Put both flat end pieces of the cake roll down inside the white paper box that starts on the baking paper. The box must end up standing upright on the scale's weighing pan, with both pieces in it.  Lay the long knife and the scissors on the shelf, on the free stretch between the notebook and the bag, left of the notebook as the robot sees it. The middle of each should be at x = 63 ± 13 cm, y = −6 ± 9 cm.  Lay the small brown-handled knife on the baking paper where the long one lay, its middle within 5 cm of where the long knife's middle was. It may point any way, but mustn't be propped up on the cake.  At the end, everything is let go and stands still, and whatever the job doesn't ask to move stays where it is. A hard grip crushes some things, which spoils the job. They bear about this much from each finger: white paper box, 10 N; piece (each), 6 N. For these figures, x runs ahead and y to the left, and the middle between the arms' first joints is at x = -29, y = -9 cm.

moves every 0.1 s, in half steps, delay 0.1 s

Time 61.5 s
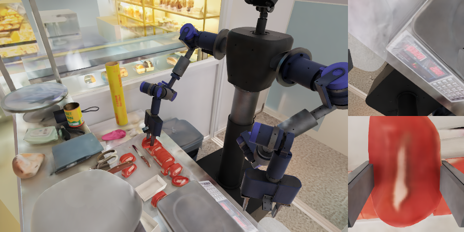C535 R467708478482597486451504587050e497673564 L576676356497600499403498523090e591665409

R508532363494492505500e511464420
R510532367494490508500e512460421
R512530375495490511500e514456425
R511528387497490512500e517456429
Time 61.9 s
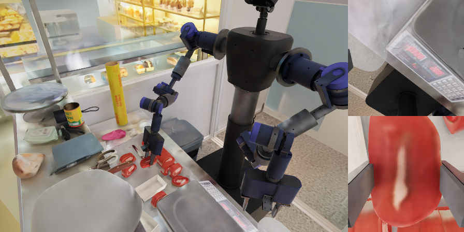C535 R468717446477595480445504583050e499664545 L576676356497600499403498523090e591665409

R511524399497490512500e518456435
R510518415498490511500e517458444
R506514431498492511500e514462454
R503512446498494511500e512470465
